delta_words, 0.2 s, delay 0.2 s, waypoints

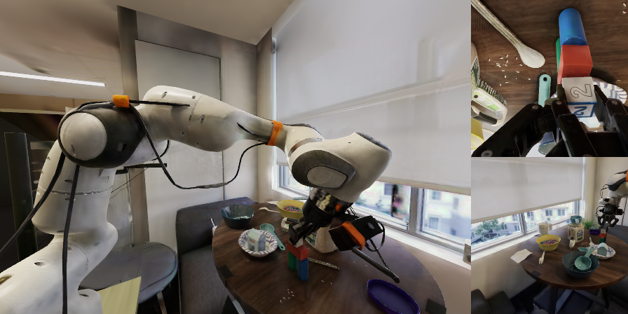R 188 291 445, -23 86 45, -89 0 -45, 31. Camera 403, 0 7 100, 100 2 0

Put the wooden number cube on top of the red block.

R right 0 tipaway 0 open 27
